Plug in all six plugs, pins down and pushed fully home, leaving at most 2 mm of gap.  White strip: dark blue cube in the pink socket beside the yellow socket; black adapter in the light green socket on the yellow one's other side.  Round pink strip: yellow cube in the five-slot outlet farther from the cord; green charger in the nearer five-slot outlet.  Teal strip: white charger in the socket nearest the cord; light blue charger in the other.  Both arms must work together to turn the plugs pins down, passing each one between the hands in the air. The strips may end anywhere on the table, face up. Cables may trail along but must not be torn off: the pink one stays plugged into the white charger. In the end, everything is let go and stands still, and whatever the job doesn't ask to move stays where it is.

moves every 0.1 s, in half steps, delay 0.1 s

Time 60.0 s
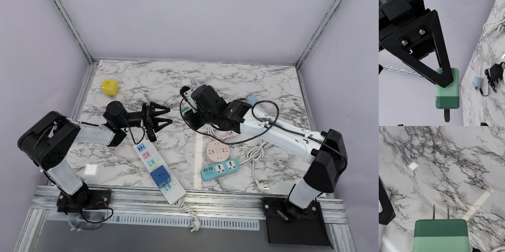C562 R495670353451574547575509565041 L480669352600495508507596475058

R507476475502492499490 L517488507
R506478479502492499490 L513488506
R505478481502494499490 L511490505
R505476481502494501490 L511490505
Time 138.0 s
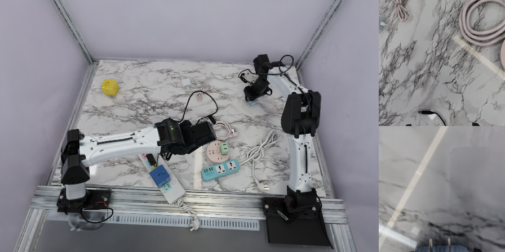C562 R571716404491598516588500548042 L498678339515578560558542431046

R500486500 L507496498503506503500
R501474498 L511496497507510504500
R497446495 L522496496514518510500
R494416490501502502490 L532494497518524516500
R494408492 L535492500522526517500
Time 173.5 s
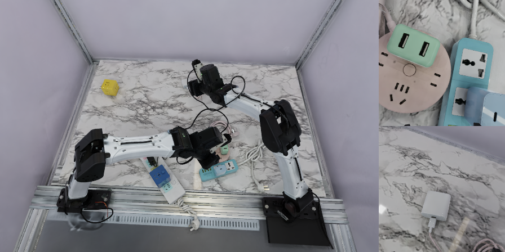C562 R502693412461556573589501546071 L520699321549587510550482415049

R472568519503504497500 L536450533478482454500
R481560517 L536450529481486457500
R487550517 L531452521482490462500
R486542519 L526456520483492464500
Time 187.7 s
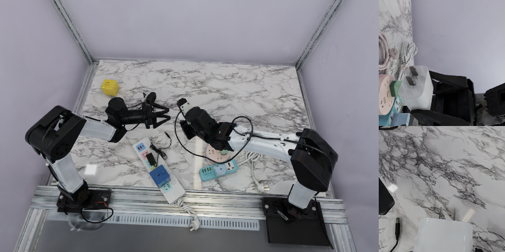C562 R492684356455560566580495559045 L477677358600501510500400505054

R487436503515500521490
R486450504512500516490
R490474506507500510490
R495496505
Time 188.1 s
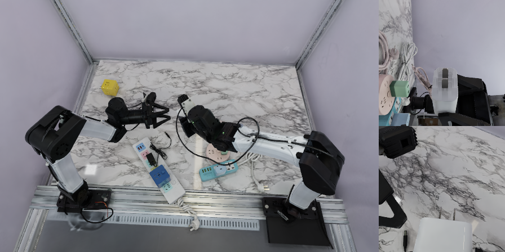C562 R490676357450552570581498559044 L477677358600501510500400505054

R498508501
R500512500
R500514500
R500514500
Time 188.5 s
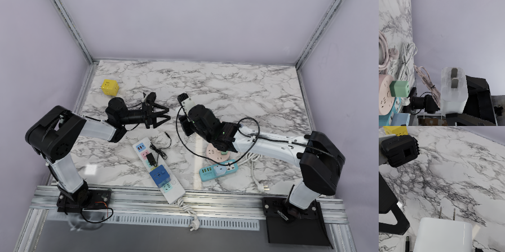C562 R490674357449549570581499559044 L477677358600501510500400505054

R500512500
R500512500
R500512500
R500512500
R500512500
R500510500
R500510500
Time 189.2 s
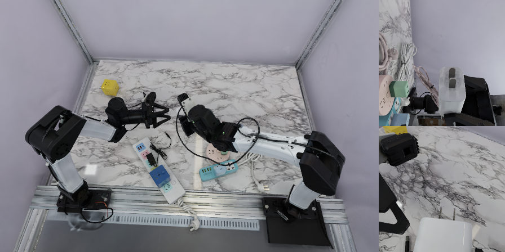C562 R490675357449550570581499559044 L477677358600500510500400504054

R500508500
R502506501
hold
hold
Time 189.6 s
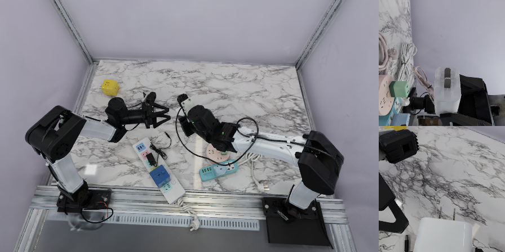C562 R490676357450550570581499559044 L477677358600500510500400504054

hold
L508502500498504501500
L516502502498510501500
L524500503498514501500
L529502502497516503500
L530506496495516503500
L530508496497514503500
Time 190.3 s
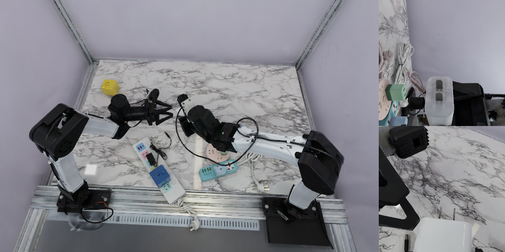C562 R490676357450550570581499559044 L480675360600499506499400502054

L528510495497512503500
L528510497497510503500
L519508497497508503500
L518510497497506503500
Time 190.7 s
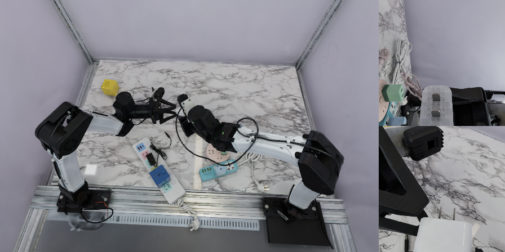C562 R490676357450551570581499559044 L484675361600498502498400501054

L516512496497506503500
L516512496497506503500
L518510497497506503500
L519508497498506501500
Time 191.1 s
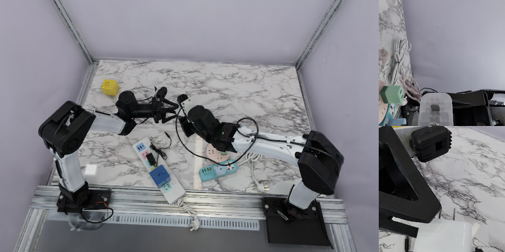C562 R490676357450551570581499559044 L486675361600498500498400500054

L515508498498506501500
L512508501498504501500
L506506500
L504502499
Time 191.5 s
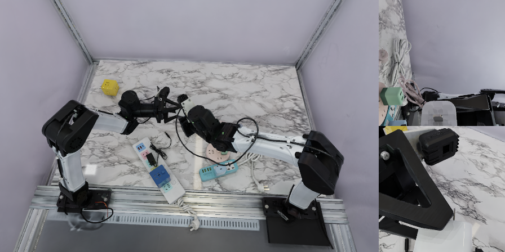C562 R490676357450551570581499559044 L488676362600498499498400500054

L503502497
L503504497
L503504497
L503504497
L503504497
L501504496
L501504498
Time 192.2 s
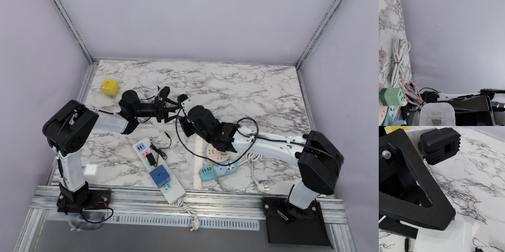C562 R490676357450551570581499559044 L489675362600498499498400500054

L501504498
hold
hold
hold
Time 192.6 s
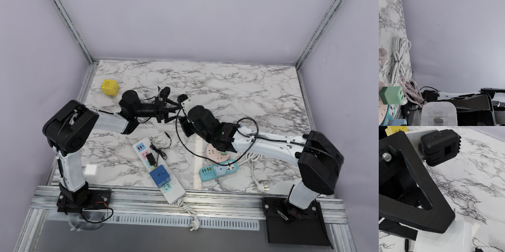C562 R490676357450551570581499559044 L489676361600498498498400500054

hold
hold
hold
L500500500500500500460
